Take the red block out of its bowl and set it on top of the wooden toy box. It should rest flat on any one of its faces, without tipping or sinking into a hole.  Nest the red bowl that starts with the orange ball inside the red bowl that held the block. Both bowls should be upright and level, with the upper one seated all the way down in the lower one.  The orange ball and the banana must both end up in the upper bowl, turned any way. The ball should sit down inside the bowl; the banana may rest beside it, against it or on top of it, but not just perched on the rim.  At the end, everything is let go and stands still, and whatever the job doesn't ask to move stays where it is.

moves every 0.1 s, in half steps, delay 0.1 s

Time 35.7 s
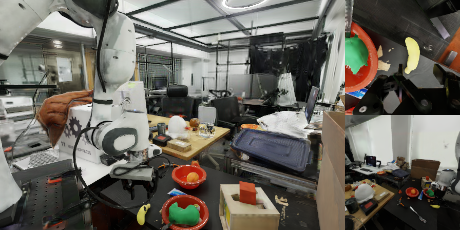C512 R468615391500600500401500514062e444447374

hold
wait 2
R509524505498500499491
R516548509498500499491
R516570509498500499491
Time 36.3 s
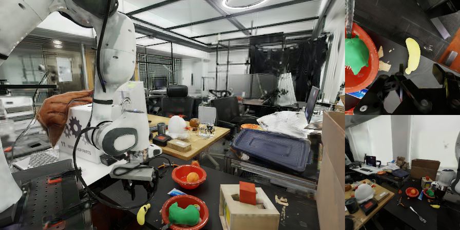C512 R468615391500600500401500514056e445448374

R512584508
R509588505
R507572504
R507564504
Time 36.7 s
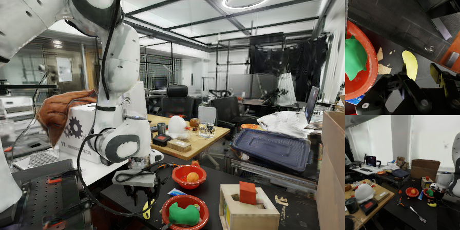C512 R469622391500600500401500514050e447453376

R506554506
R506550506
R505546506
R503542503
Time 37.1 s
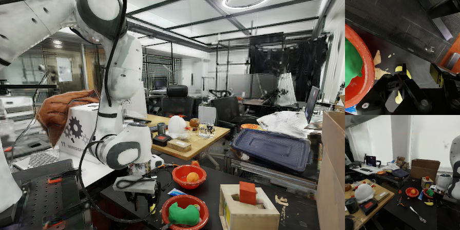C512 R469627391500600500401500514050e449459378

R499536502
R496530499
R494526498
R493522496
